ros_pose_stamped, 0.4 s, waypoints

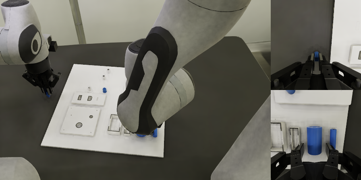R 282 -82 35, 0 0 -100, -23 -97 0, 47. L 493 223 45, -2 1 -100, -24 -97 0, 9. Camera -151 5 702, 67 -10 -74, -15 -99 0
right_pose: {position: {x: 0.2822, y: -0.0821, z: 0.0350}, orientation: {x: 0.993, y: -0.115, z: -0.002, w: 0.002}}
right_gripper: {position: 0.0473}
left_pose: {position: {x: 0.4930, y: 0.2233, z: 0.0452}, orientation: {x: -0.992, y: 0.123, z: 0.012, w: 0.002}}
left_gripper: {position: 0.0088}

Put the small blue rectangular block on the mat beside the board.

right_gripper: {position: 0.0470}
left_pose: {position: {x: 0.5012, y: 0.2215, z: 0.0311}, orientation: {x: -0.991, y: 0.131, z: 0.000, w: -0.001}}
left_gripper: {position: 0.0005}
